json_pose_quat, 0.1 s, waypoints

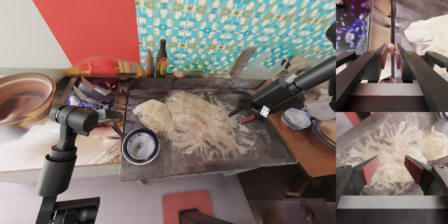R 418 -54 250, 11 20 -97, 48 84 23, 59. L 563 515 60, 49 -20 -85, 1 -97 23, 17. Camera 163 332 691, 55 -14 -82, -10 -99 10
{"right": {"position": [0.418, -0.054, 0.250], "rotation": [0.030, 0.256, 0.960, 0.110], "gripper": 0.059}, "left": {"position": [0.563, 0.515, 0.060], "rotation": [0.113, 0.961, 0.032, 0.252], "gripper": 0.017}}

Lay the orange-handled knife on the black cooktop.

{"right": {"position": [0.418, -0.054, 0.251], "gripper": 0.060}, "left": {"position": [0.563, 0.514, 0.062], "rotation": [0.113, 0.960, 0.034, 0.252], "gripper": 0.000}}
